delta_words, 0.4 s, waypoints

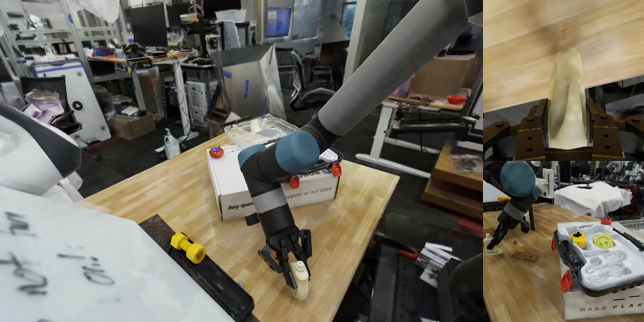R 106 483 318, 31 74 -60, 89 0 46, 28. Camera 559, -2 50 86, 100 4 0

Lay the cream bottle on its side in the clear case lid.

R left 6 up 99 away 115 tipaway 3 cw 2 tipleft 1 close 28
